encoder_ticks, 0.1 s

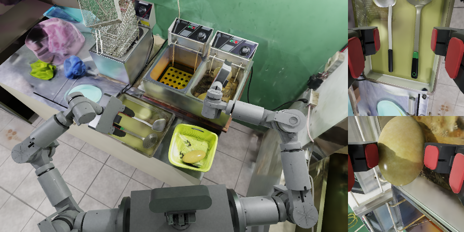R joints 21 93 -15 -64 -115 -85 14, 751 -312 289, 72 -31 -63, -47 45 -76, 57. L joints -21 61 -4 -84 -103 89 62, 515 270 190, 21 -20 -96, -82 50 -29, 106. Camera -14 12 1239, 47 -2 -88, -7 -100 -2
2292,3105,1875,1318,734,1085,2206,57,1807,2738,2001,1090,877,3066,2750,106

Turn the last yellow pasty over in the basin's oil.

2251,3130,1866,1304,646,1051,2526,47,1807,2738,2001,1090,877,3066,2750,106
